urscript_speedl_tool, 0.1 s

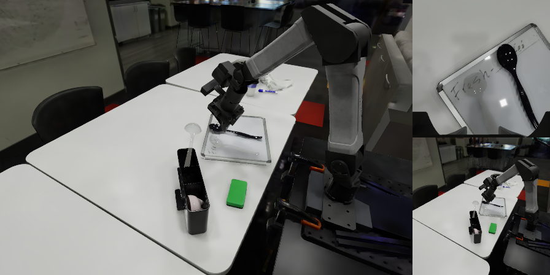R 89 450 698, -23 86 45, 68 -20 71, 43. Camera 591, 0 58 81, 100 -1 0

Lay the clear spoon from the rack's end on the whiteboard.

speedl(in_tool([-0.046, -0.099, -0.094, -0.33, 0.25, 0.44]), a=5)
rq_move(106)
